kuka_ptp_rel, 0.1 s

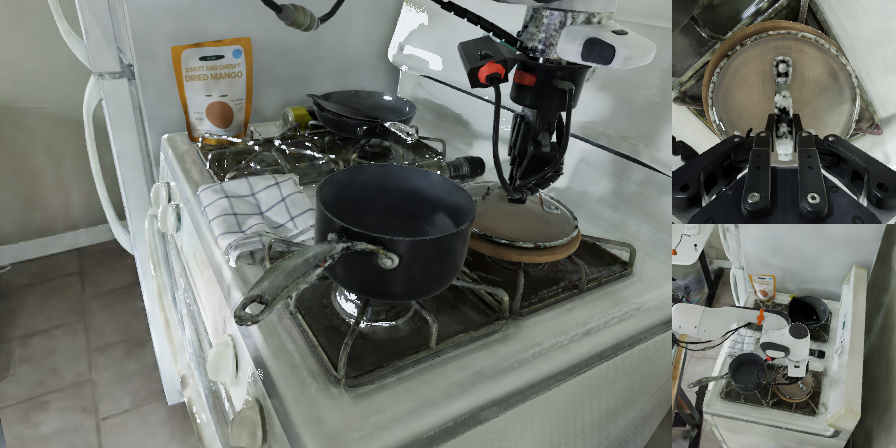R joints -15 42 9 -65 -7 107 41, 742 -118 87, 0 0 -100, 74 68 0, 16. Camera 223 -380 349, 54 66 -52, 79 -62 4

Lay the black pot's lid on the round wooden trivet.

PTP_REL {A1 -0.02, A2 0.04, A3 0.01, A4 0.05, A5 -0.01, A6 -0.02, A7 -0.02}
GRIP(0.4)
